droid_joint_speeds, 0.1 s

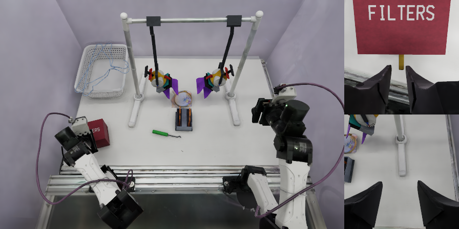R joints -8 39 62 -48 -8 -4, 223 -312 296, 91 1 -42, 1 -100 0, 57. L joints 44 37 31 -47 16 21, 151 401 94, 60 19 -78, 30 -95 0, 25. Camera -177 35 956, 50 0 -87, 0 -100 0

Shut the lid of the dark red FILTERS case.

[0.00, 0.00, 0.00, 0.00, 0.00, 0.00, 0.34, -0.51, -0.13, 0.53, -0.26, 0.02, -0.41, 0.69]
